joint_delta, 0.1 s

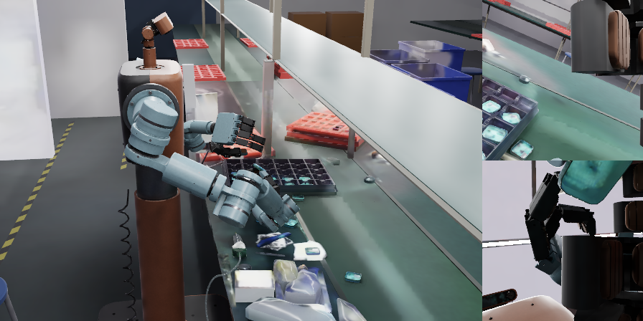R joints 156 -75 -33 57 -151 -54 -147, 344 -43 178, 3 22 98, 46 -87 18, 33, tips -67 -74 106, -80 -123 116, -53 -125 110, -14 -82 62, 5 -92 54. L joints -72 -96 -55 119 -59 -26 -50, 333 25 235, 74 35 -56, 65 -60 47, 58, tips -73 73 109, -83 141 115, -59 152 113, -12 83 61, 8 92 54. Camera 40 -1768 853, 13 93 -34, 99 -14 0

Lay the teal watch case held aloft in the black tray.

R500500500500500500500498t500500501i500500500m500501500r500500500l500500500 L477470491493548376520502t500500500i500500500m500499500r500500500l500500500
